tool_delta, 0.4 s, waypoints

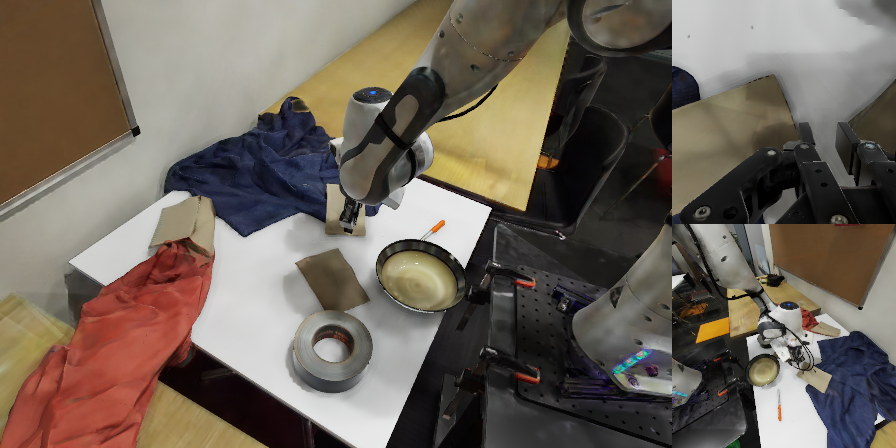R 94 662 694, 1 100 9, -32 9 -94, 24. Camera 731, 6 69 72, 100 -9 0

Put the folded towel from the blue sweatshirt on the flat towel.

R484474529504495462499
